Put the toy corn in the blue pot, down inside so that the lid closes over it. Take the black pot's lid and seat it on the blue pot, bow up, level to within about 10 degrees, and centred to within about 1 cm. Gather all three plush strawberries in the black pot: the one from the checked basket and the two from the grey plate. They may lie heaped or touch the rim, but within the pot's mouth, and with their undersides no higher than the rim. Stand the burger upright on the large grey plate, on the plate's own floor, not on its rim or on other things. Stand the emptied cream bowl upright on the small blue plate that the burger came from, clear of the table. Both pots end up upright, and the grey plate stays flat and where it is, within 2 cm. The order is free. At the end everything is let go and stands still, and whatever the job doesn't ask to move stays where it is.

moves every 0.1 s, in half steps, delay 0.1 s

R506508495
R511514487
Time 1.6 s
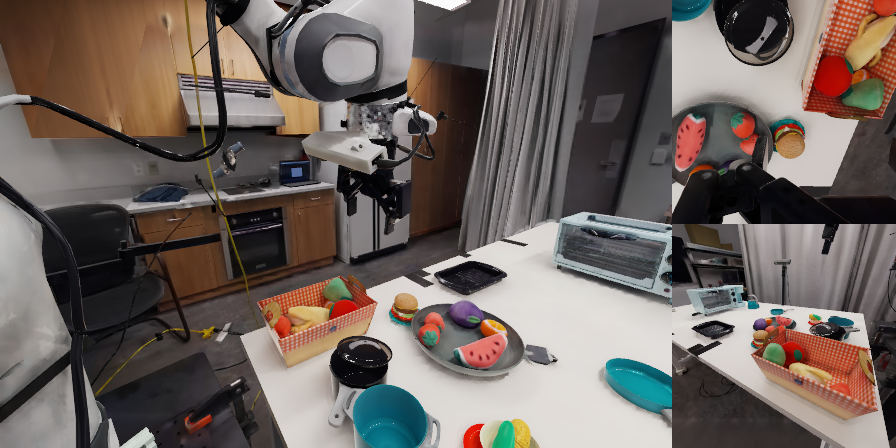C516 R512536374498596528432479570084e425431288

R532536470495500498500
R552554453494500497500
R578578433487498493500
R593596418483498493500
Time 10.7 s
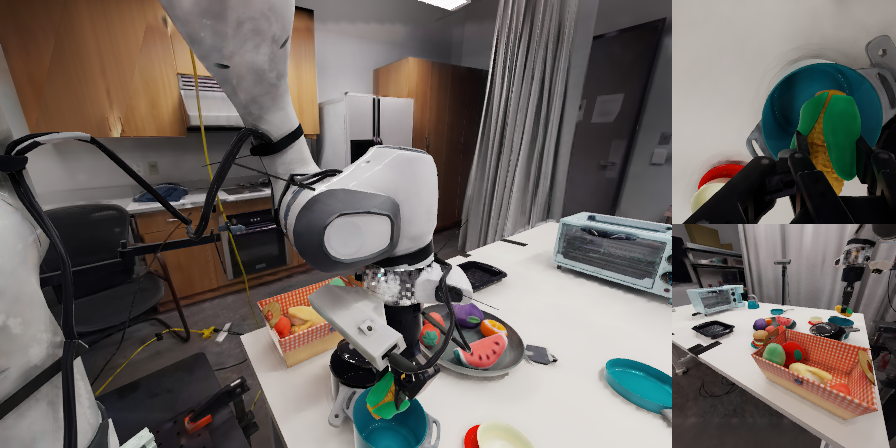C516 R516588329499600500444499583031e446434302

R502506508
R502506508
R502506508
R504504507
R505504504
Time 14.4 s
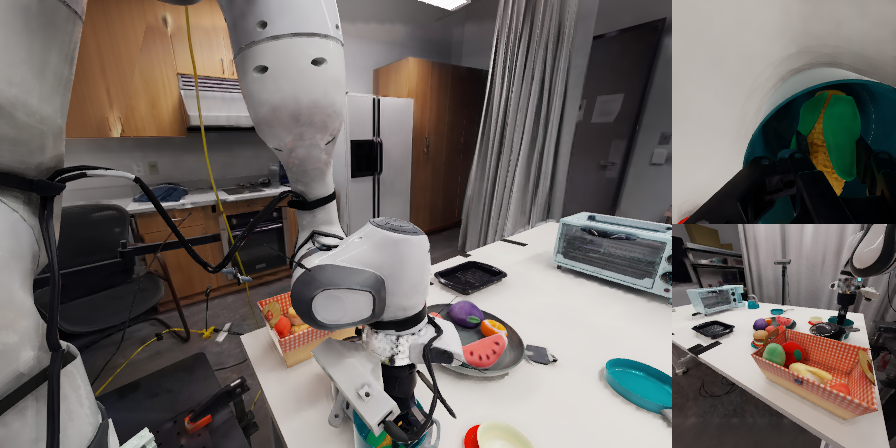C516 R516609330499600500445500583031e466446317

hold
hold
hold
hold
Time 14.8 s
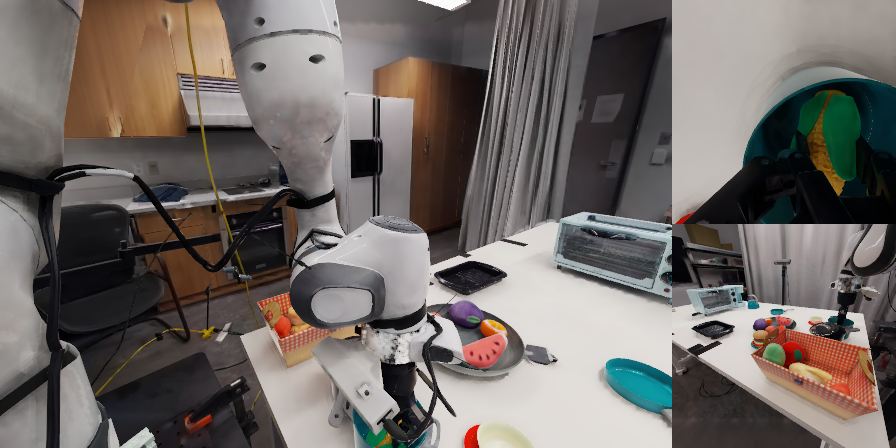C516 R516609330500600500445500583031e465445317

R500500500500500500516
R500500500500500500516
R500500500500500500516
R500500500500500500509
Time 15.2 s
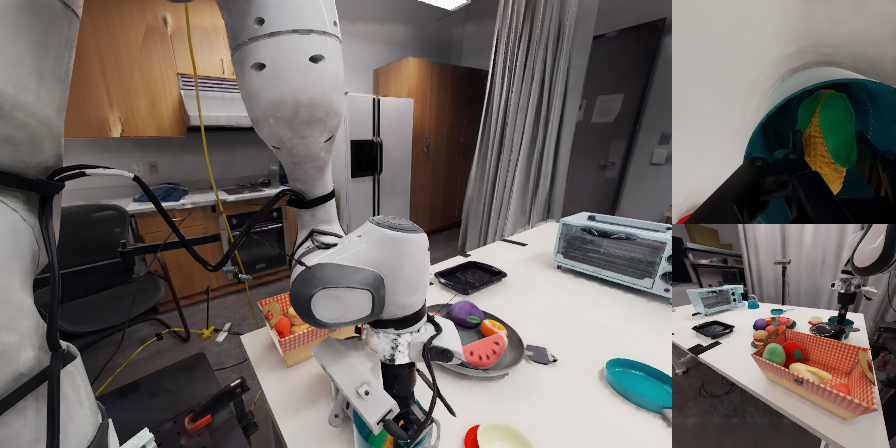C516 R516609330500600500445500584046e465445317

hold
hold
hold
hold
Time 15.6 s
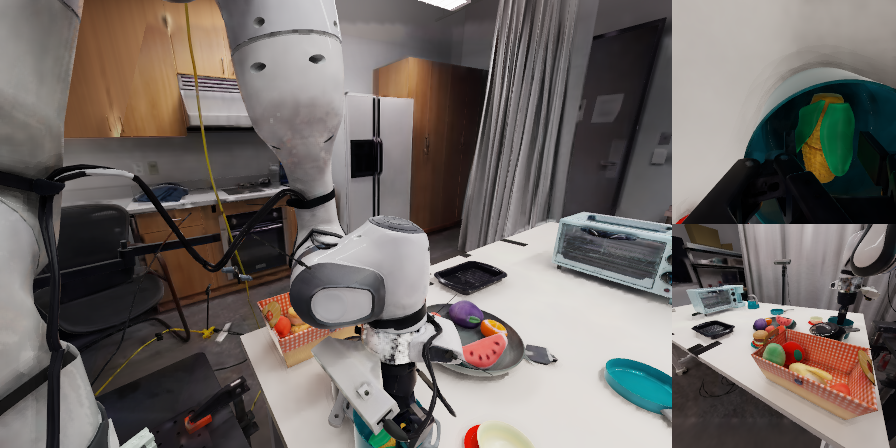C516 R516609330500600500445500584047e465445317

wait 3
R494490497
R488478495
R488444495
R491410496
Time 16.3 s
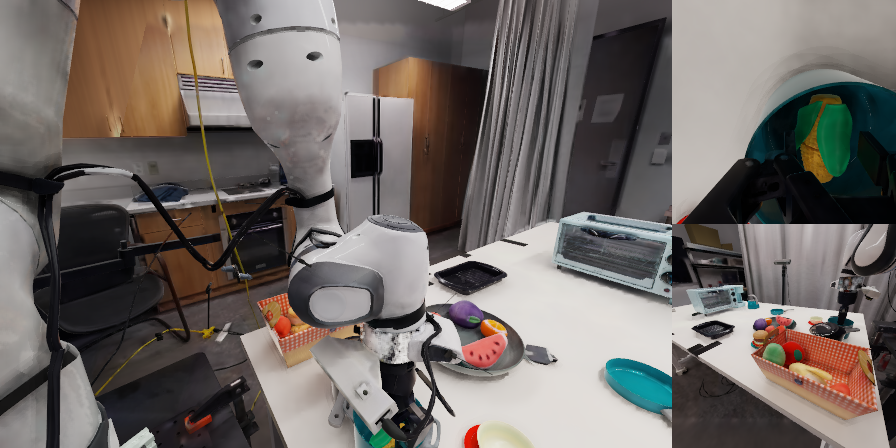C516 R515608330500600500445500584047e463444316

R487376518495512503488
R482352539492524506488
R478360584488538506491
R480376617484548508500
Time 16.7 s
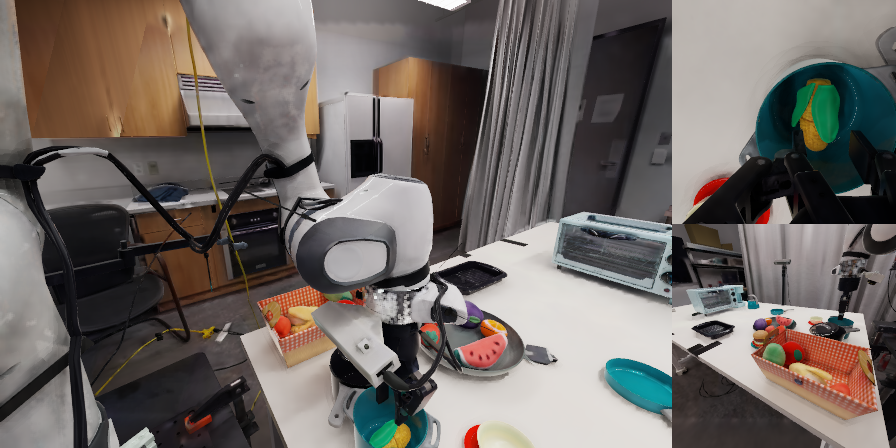C516 R515590333499600497451502587034e451437309

R483414640477552508500
R488448650471554506500
R492484641471548504500
R498508630470540502500
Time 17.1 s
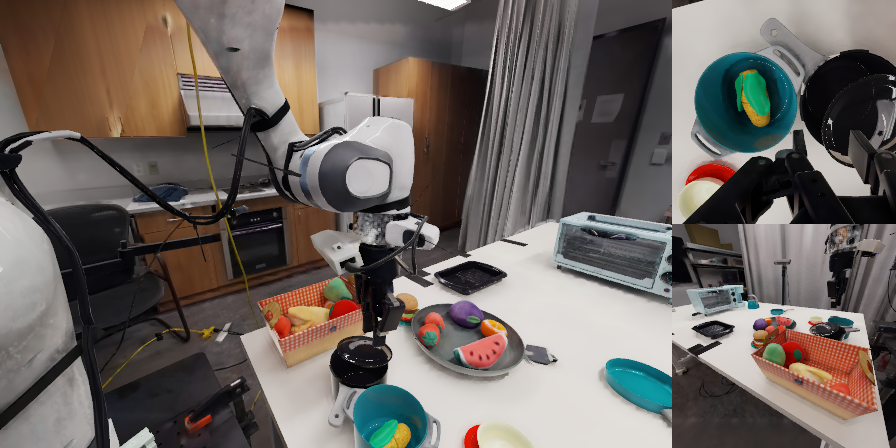C516 R511577352494600493470505595034e443434305

R504522595476530501500
R508528568480522501500
R510524537486514503500
R511516517488510502500
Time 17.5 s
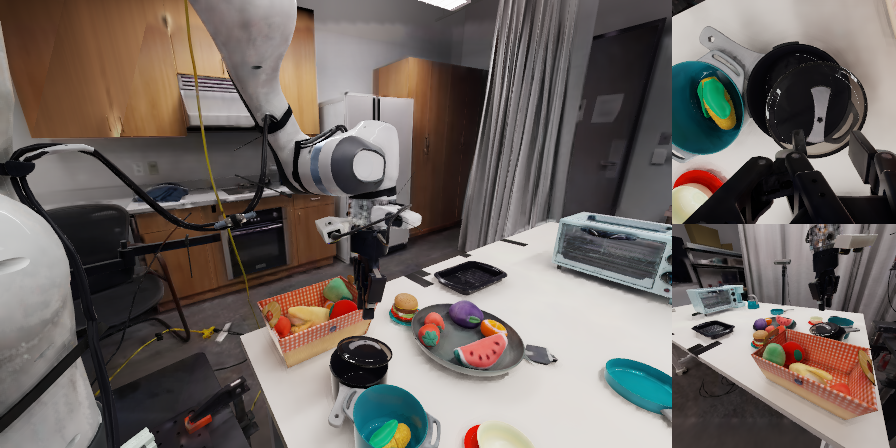C516 R510578367492599485483513598034e446437315

R509510509490508503500
R505508506492506502500
R505506504492506502500
R504508503492506502500
